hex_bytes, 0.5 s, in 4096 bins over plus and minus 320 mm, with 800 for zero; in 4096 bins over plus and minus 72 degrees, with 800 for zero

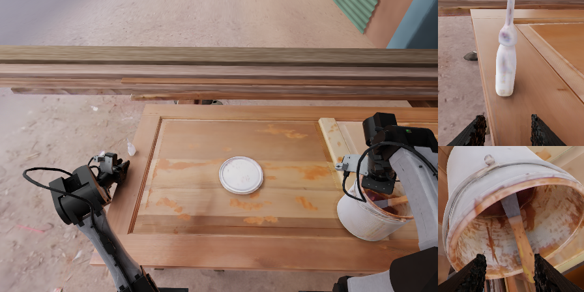R 454 566 344, 46 88 11, 45 -34 82, 39. L -402 782 581, 30 22 93, 95 -6 -30, 36. Camera 809, 0 76 65, 100 0 0

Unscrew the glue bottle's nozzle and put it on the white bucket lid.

7FD8007FD8038018099398077FC8038068098049D3
